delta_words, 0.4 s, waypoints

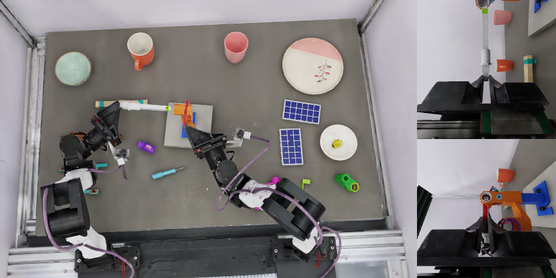R -59 1264 368, -41 -1 91, -1 100 1, 13. L -277 1271 439, 76 1 65, 0 100 -2, 13. Camera 1441, 0 97 26, 100 0 0

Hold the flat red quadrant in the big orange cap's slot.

R left 2 near 2 close 13 L right 23 up 6 near 2 tipaway 0 close 13
